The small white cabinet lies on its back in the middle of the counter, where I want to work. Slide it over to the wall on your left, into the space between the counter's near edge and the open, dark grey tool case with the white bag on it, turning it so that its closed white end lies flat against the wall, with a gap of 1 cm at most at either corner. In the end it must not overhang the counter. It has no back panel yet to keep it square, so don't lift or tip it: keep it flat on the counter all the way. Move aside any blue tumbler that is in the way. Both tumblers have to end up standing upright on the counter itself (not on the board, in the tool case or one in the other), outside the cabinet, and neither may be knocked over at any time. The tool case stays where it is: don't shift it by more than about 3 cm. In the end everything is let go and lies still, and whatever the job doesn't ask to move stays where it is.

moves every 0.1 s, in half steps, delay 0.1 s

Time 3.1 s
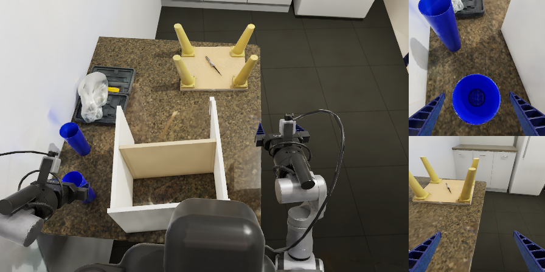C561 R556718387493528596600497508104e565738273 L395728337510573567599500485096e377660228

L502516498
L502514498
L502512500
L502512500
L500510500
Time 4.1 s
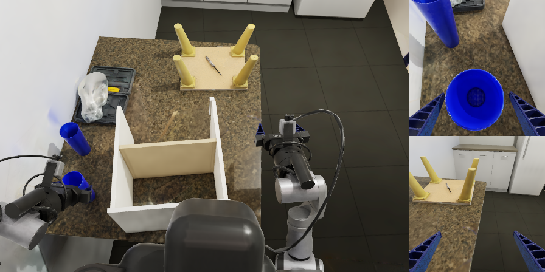C561 R556718387493528596600497508104e565738273 L396733337511573567599499485096e376660230

hold
L500500500500500500460
L500500500500500500460
L500500500500500500460
L500500500500500500460
L500500500500500500460
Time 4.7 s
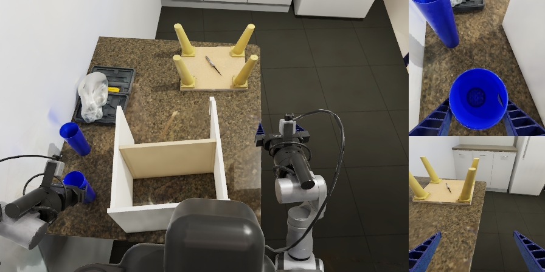C561 R556718387493528596600497508104e565738273 L396733337511573567599499485062e376660230

L500500500500500500460
L503476506
L503454512
L508436535
L513430553502502504490
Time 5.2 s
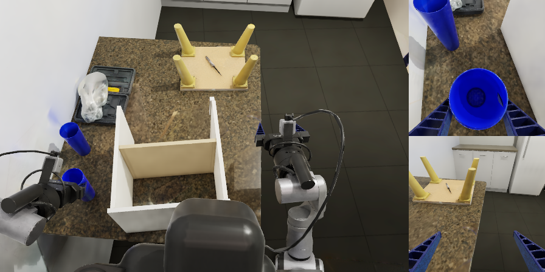C561 R556718387493528596600497508104e565738273 L397726339511574566599499485062e375659234

L520428574
L523430588502504500490
L522444580
L515456569
L514464563502502502490
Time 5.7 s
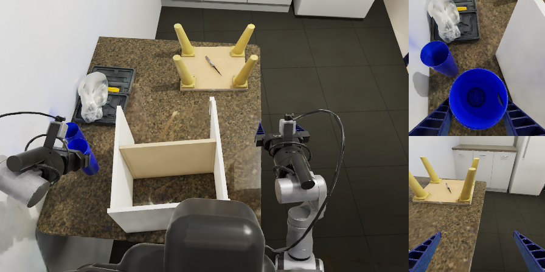C561 R556718387493528596600497508104e565738273 L402711358512574566599499483062e372655252

L510474541
L510476541
L512472555
L515466567502502498490
L508478541
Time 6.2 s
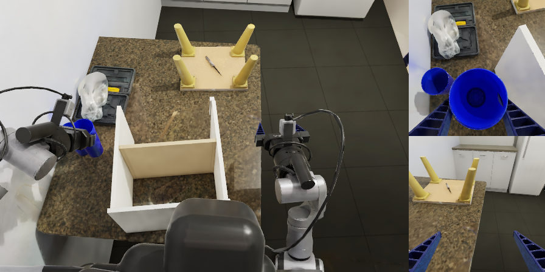C561 R556718387493528596600497508104e565738273 L406705372513574567598500481062e373652266

L506478542
L510476557
L511470569502502502490
L504480544
L506482544
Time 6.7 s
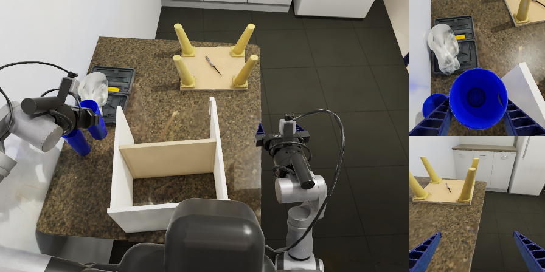C561 R556718387493528596600497508104e565738273 L408700385513573567598500481062e377651279

L510482559500502500490
L515478569
L504484544
L518494540502502498490
L535500551
